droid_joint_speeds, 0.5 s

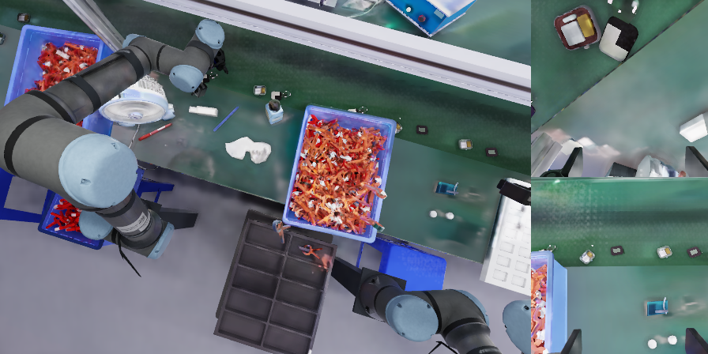R joints -72 -53 -113 -77 82 17, 375 -528 422, 47 2 -88, 0 -100 -2, 88. L joints -94 -111 -102 -66 116 32, 536 422 100, -12 45 -88, -65 -71 -27, 87. Camera 149 1 1008, 15 4 -99, 29 -96 0

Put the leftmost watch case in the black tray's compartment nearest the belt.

[0.00, 0.00, 0.00, 0.00, 0.00, 0.00, 0.00, 0.18, -0.28, 0.39, -0.12, -0.40, -0.14, 0.01]
